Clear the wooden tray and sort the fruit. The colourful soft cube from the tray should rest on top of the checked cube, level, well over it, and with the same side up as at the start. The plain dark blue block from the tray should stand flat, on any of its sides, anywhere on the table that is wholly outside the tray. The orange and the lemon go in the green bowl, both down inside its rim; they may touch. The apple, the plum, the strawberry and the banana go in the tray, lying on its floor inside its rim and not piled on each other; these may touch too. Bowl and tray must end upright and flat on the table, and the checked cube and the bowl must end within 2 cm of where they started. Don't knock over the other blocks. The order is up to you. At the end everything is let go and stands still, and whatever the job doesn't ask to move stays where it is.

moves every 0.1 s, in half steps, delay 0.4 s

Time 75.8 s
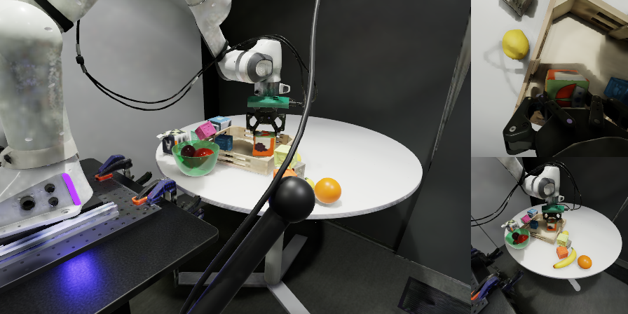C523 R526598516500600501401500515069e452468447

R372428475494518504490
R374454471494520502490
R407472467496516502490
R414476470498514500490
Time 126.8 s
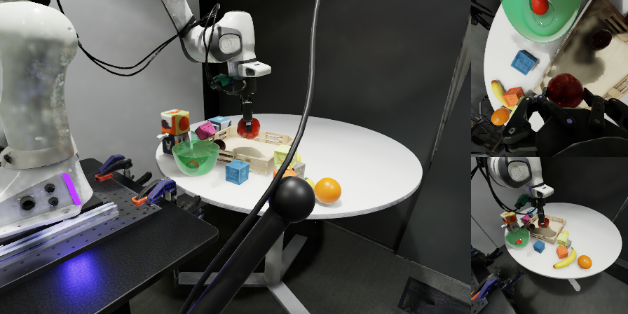C523 R511580492510599500498500600074e430442439

R524566522
R522560520
R521554518
R519540519
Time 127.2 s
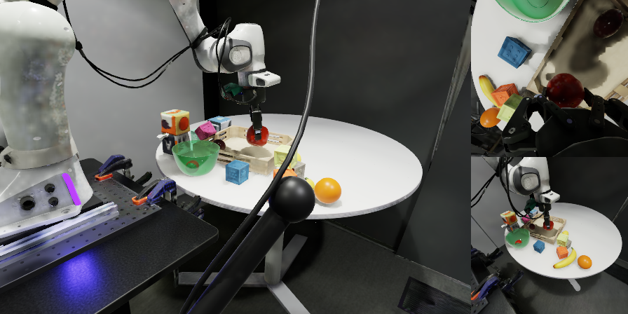C523 R518588495510599499498501600074e436449444

R517536517
R515532517
R513534515
R513536515
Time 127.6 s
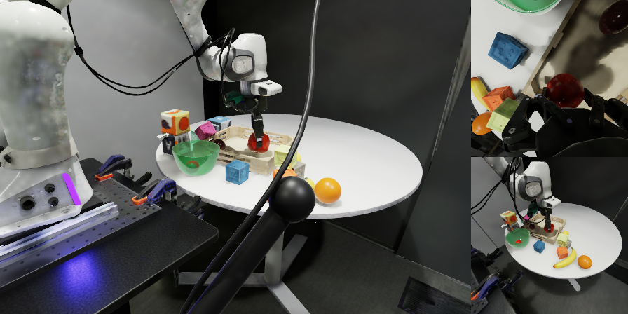C523 R519595495509600498498502600074e439454447

R513538515
R513534515
R513528515
R513522513
